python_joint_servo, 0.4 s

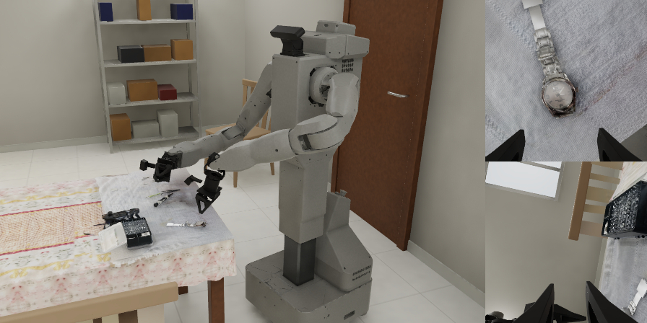R joints -15 -31 21 87 -109 -34 7, 682 -145 158, 64 76 -2, 15 -15 -98, 26. L joints 81 41 -106 -96 82 52 -5, 593 75 81, 19 -23 -96, -82 -56 -3, 56. Torso joints -329. Base. Camera 1410 1512 879, -54 -77 -34, -82 57 0
right.servo_j([-0.253, -0.550, 0.363, 1.514, -1.908, -0.588, 0.125])
right.gripper.move(0.026)
left.servo_j([1.411, 0.719, -1.857, -1.681, 1.439, 0.904, -0.079])
left.gripper.move(0.056)
torso.move(-0.329)
base.move(0.000, 0.000, 0.000)

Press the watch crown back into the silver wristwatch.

left.servo_j([1.376, 0.735, -1.838, -1.681, 1.407, 0.915, -0.085])
left.gripper.move(0.058)
base.move(0.000, 0.000, 0.001)
